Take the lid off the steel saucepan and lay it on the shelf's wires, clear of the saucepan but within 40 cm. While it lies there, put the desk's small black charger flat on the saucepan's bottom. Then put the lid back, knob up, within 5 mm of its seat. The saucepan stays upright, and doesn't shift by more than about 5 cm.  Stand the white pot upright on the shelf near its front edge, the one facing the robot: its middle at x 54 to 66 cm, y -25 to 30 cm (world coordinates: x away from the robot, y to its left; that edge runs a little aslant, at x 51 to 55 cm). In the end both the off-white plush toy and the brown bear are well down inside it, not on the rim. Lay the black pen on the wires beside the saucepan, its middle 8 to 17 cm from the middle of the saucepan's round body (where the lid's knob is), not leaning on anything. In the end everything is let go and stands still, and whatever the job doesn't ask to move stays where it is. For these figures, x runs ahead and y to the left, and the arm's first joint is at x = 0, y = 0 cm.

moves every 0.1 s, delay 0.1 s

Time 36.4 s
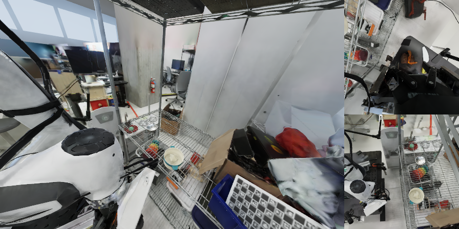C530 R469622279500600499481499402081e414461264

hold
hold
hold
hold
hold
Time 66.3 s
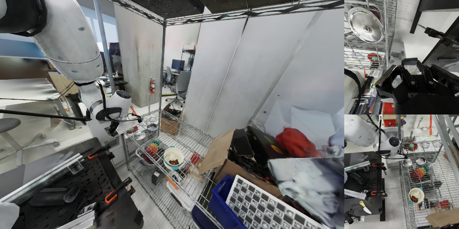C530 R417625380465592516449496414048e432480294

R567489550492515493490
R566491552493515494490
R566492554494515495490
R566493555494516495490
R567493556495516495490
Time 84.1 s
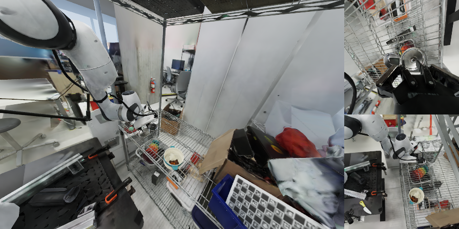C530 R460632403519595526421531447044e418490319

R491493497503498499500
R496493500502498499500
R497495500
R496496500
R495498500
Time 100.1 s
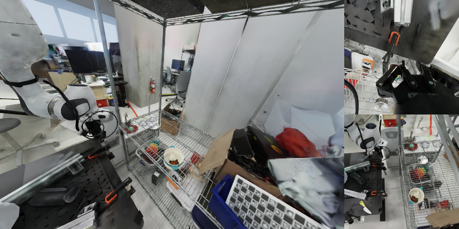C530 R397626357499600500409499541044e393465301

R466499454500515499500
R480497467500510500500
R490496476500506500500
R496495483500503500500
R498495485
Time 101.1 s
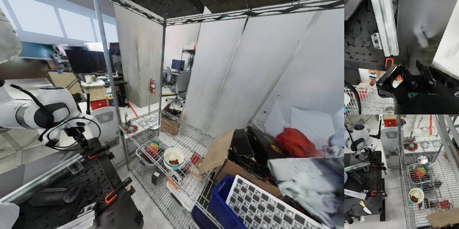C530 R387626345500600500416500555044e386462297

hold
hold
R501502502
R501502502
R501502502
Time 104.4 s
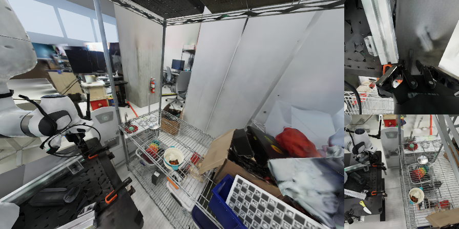C530 R386634343500600500417500556043e385468308

hold
hold
hold
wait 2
R499500499500500500460
R499500499500500500460
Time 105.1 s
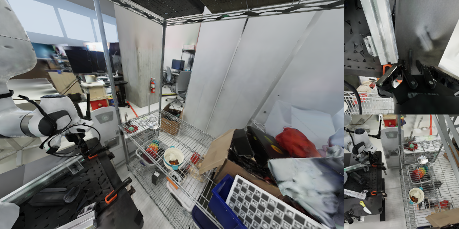C530 R386634344500600500418500557042e385468308

R500500499500500500460
R499499499500500500470
R499498499500500500480
R499498499500500500489
R499498499500500500489
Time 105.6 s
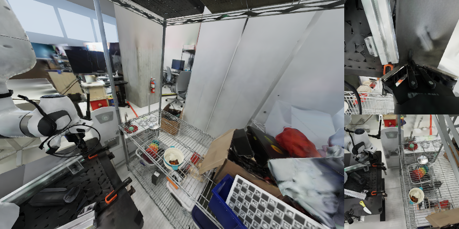C530 R386634343500600501418500557010e385468307

R499498499500500500489
R499498499
R499498499
R499498499
R499498499
R500488500
R500477500
R507468506499497500490
R514461510499494500490
R533467523499484499490
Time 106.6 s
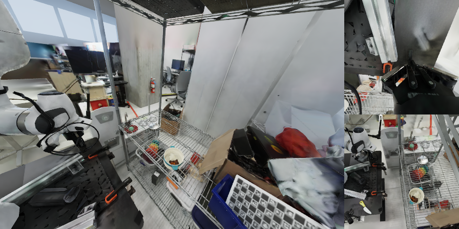C530 R385631344499600501418499557010e385466304

R550475533499475499490
R563486544499467499490
R568496552498462499490
R569502558497459500490
R567508561497457501490
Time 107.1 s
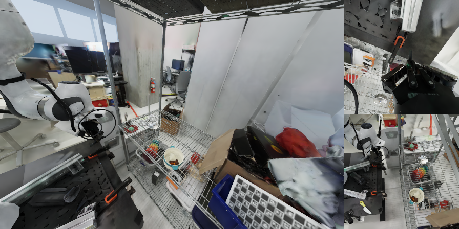C530 R400621355501600503405500532010e392461294

R566511563497456501490
R566513564497455502490
R567514565497455502490
R568514566497455502490
R569514567497455502490
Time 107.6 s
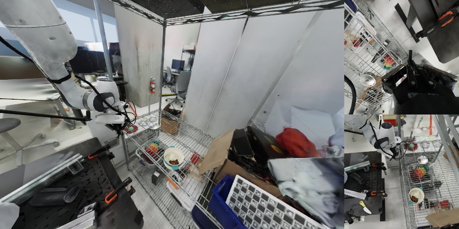C530 R427621377502600502403502475010e407469302

R569513567498456502490
R562519561498460502490
R556526556499465503490
R542538542499473503490
R531548532499481503490
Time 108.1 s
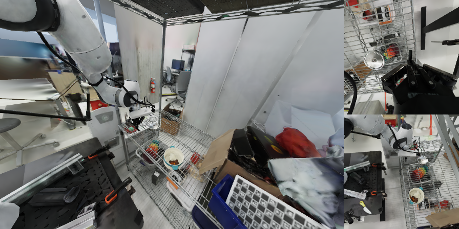C530 R448623396502600501426502433010e421483310

R519547521499488502490
R512542514499492502490
R510531510499495501490
R510523508499496500490
R510516508500497500490
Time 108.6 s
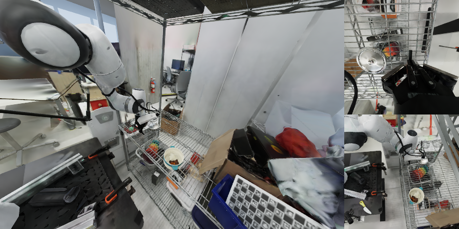C530 R452636401500600500434500425010e428495315

R510513507500497500490
R509510507500497499490
R509508506500497499490
R509507506500497499490
R508506506
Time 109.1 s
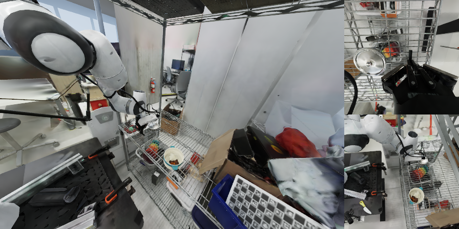C530 R452639401499600500434499425010e429498316

R509506505
R508506505
R507506504
R505505503
R502503502
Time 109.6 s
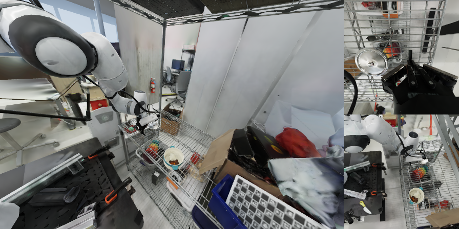C530 R454641402500600500436500424010e429499317

hold
hold
R499497499
R500497498
R500498497
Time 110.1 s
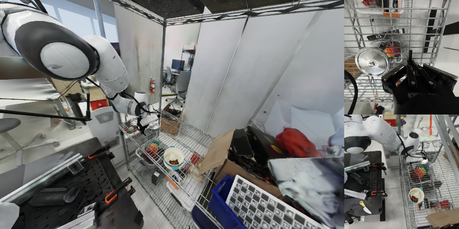C530 R455642403500600500436500423010e430501318

R500498497
R500498497
R500498498
R500498498
R500498498
R500499498
R500501498
R500501498500500500519
R499501499500500500519
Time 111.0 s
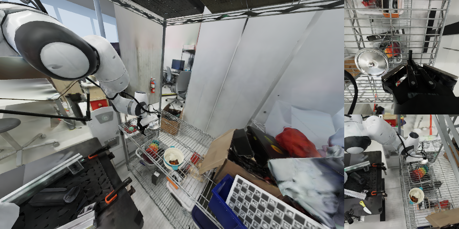C530 R455642403500600500436500423010e430501318

R499501499500500500519
R499501499500500500510
hold
hold
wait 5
R499492500
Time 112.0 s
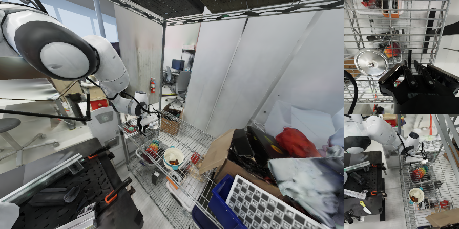C530 R455642403500600499436500423030e430500318

R500483500
R499467499
R498453497
R495439490500500501513
R493431483500501502513
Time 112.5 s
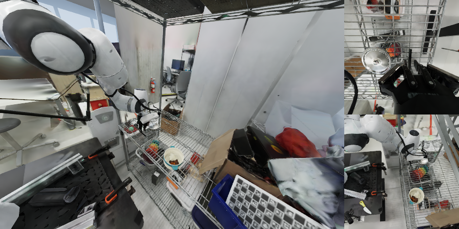C530 R456635403502600500437501423031e428496316

R491434475500501503521
R490441470500501503512
R489456472500500503516
R489468476500500503507
R489481484501500503505
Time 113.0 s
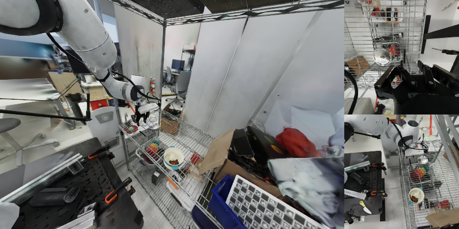C530 R456614397502600499436501423057e424482306

R490490491501500503500
R492495495501500503500
R493497499501500503500
R495497501502500503500
R495497502502500503500
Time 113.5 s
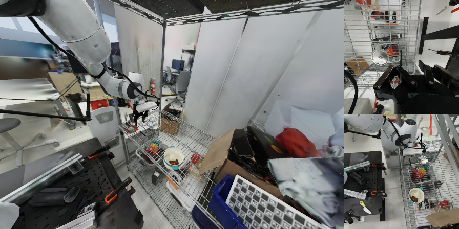C530 R454611393502600498436500423059e421478303

R497497502502500503500
R498497501
R499498501
hold
hold
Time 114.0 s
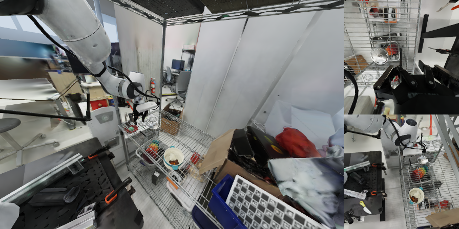C530 R453610394499600500436500423059e422477302

hold
hold
hold
hold
hold
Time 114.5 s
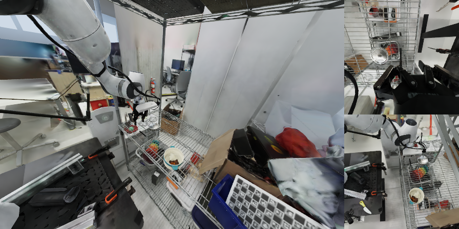C530 R453610394499600500436499423059e422477302

hold
hold
hold
hold
hold
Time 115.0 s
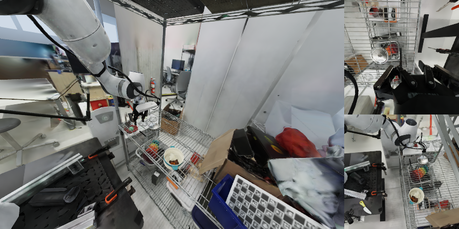C530 R453610394499600500436500423059e422477302

hold
hold
hold
hold
hold
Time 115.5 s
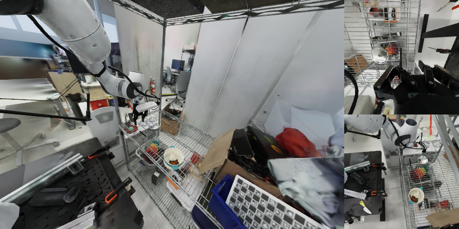C530 R453610394499600500436500423059e422477302

done
